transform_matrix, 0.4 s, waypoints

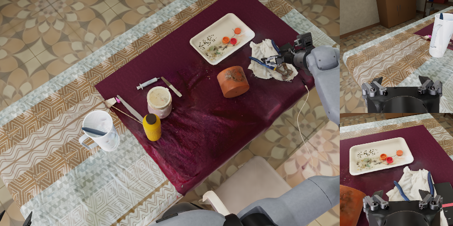R 591 -630 129, 62 6 -78, 9 -100 0, 89. L 290 459 181, 75 -29 -59, -36 -93 0, 90. Camera 99 -5 1158, 35 -12 -93, -32 -95 0
right matrix: 0.777 0.092 0.623 0.591 0.073 -0.996 0.055 -0.630 0.625 0.003 -0.781 0.129; gripper: 0.089
left matrix: 0.555 -0.364 0.748 0.290 -0.215 -0.932 -0.293 0.459 0.804 0.002 -0.595 0.181; gripper: 0.090

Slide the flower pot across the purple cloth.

right matrix: 0.798 0.087 0.597 0.603 0.072 -0.996 0.049 -0.506 0.599 0.004 -0.801 0.152; gripper: 0.090
